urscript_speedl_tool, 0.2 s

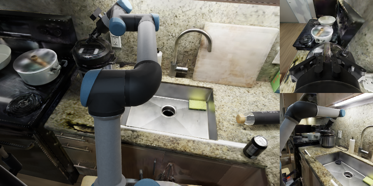R -282 535 929, -74 67 9, 14 2 99, 21. Camera 849, 0 72 69, 100 1 0

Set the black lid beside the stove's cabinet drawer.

speedl(in_tool([-0.038, -0.268, -0.038, 0.00, 0.00, 0.00]), a=5)
rq_move(255)
